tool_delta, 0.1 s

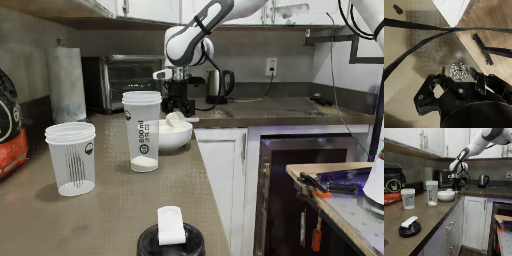R -53 248 1007, 0 100 0, 81 0 -59, 76. Camera 270, 0 25 97, 100 0 0

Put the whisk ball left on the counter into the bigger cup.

R498502498500500501460
